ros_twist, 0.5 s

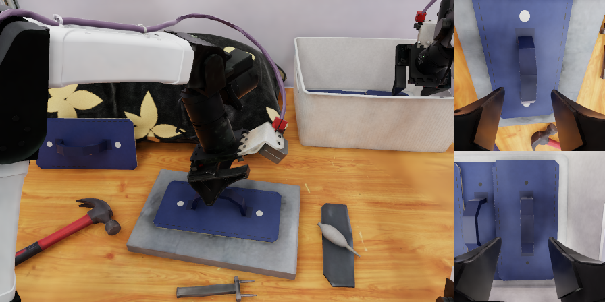R 587 -441 92, 66 -2 -75, -5 -100 -1, 65. L 265 19 83, -15 -29 -95, -98 15 11, 65. Camera -155 -23 549, 75 4 -67, 3 -100 -2

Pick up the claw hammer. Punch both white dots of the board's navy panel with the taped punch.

right_twist: {linear: {x: -0.066, y: 0.031, z: 0.104}, angular: {x: -0.02, y: 0.06, z: 0.04}}
right_gripper: {position: 0.066}
left_twist: {linear: {x: -0.007, y: 0.031, z: 0.034}, angular: {x: -0.04, y: -0.02, z: 0.10}}
left_gripper: {position: 0.066}
